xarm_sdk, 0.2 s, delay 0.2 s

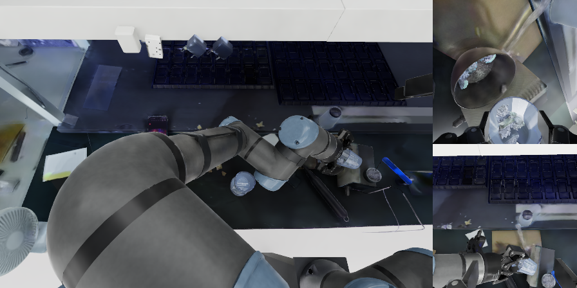R 376 -356 399, 46 1 -89, 2 -100 -1, 88. L 372 -392 91, 6 -75 -66, 69 -45 57, 60. Camera 138 19 691, 42 -1 -91, 0 -100 1
right.set_servo_cartesian([375.8, -356.1, 398.9, -179.6, -27.4, 0.8])
right.set_gripper_position(850)
left.set_servo_cartesian([372.1, -391.8, 91.4, 139.2, 29.0, 34.0])
left.set_gripper_position(578)

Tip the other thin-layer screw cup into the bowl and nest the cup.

left.set_servo_cartesian([375.1, -393.9, 89.1, 147.0, 50.9, 37.5])
left.set_gripper_position(289)
